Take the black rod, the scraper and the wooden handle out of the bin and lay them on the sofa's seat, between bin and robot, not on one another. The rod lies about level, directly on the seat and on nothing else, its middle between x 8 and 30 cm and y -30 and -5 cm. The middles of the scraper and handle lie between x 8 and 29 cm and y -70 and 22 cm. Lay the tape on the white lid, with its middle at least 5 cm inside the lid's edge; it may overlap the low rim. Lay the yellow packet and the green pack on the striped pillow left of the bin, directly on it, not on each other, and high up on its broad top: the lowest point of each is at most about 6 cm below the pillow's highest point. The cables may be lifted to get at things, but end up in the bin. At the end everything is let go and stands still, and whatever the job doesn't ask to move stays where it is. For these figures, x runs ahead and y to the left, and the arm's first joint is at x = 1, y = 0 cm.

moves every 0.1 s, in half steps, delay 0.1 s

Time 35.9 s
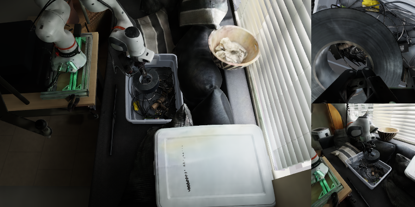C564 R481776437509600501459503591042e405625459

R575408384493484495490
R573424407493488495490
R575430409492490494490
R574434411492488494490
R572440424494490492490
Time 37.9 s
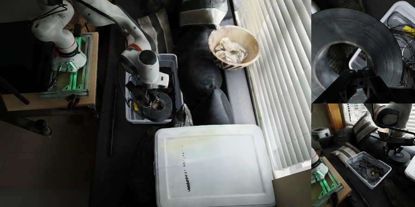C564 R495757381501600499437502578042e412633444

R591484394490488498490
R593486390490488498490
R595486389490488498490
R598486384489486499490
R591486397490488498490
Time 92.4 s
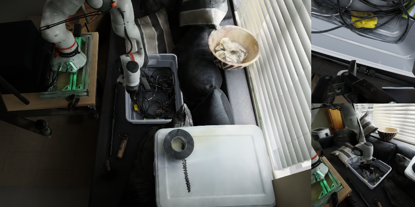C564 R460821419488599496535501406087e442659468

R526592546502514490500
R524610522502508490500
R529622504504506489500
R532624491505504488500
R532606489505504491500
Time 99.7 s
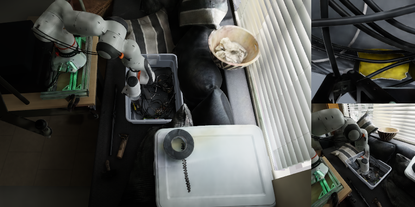C564 R465868427498600499531500405075e448703441

R493498501
R493498501e496496493
R493498501e498496491
R490498501
R486496499
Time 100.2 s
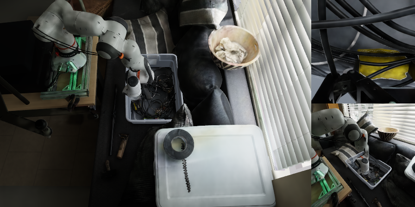C564 R465868427499600499531500405075e448703441

R493494495
R496494495
R499494498
R501494502
R504496502
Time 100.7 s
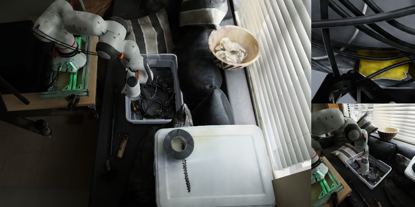C564 R463868427497600499531500405075e448702440

R505496503
R504498505
hold
hold
hold
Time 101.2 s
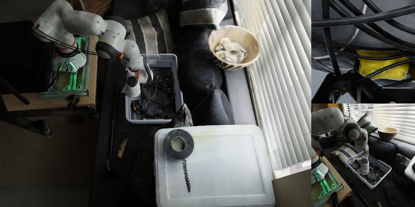C564 R464867427498600500531501405075e447701439

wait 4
R507480505506500492490e466490422
R512458508513500484490e435480367
R514426507517502483490
R512398498521502485490
R505366491517498496490
R502344499512496505490
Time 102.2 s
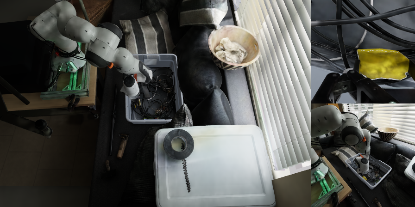C564 R466860429505599509530507405075e440695427

R500328513509494514490
R504316520504496517490
R505358522499498514490
R502364527500498513490
R495372525504498515490
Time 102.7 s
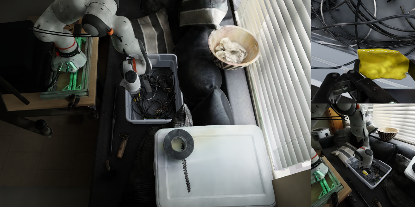C564 R467833430499599516531516406075e441665444

R497376539506492513490
R509370558506488510490
R520394580503484503490
R526420593499480496490
R526446593496476493490
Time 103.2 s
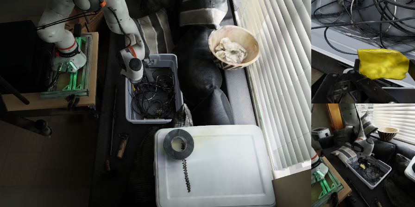C564 R466813441490597521534523409075e433648459

R520468564495482494490
R525482560495482491490
R532488562494482490490
R537490576495480488490
R537490560495484488490
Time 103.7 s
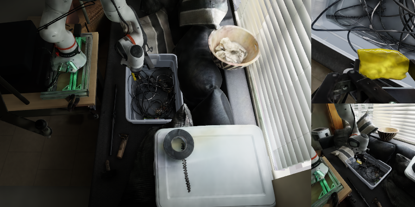C564 R466808457488597520545523414075e429642467

R541488567495484488490
R541488573495484488490
R542488585495484488490
R538488567495488488490
R539488572495486488490
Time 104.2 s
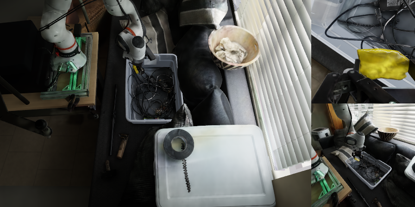C564 R468808469489598519553522418075e429642472

R539488574497484487490
R541488586497482487490
R541488570498486488490e492500543
R543488576498486488490
R547488581498484488490
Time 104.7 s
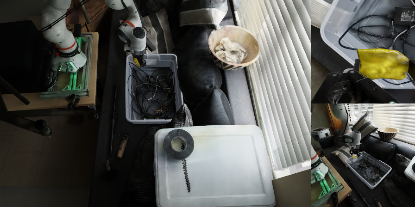C564 R469807485489598517562520424075e428642480

R552488590498484486490
R552490574498488486490
R553492581498486486490
R552494587500486487490
R555494597500484487490
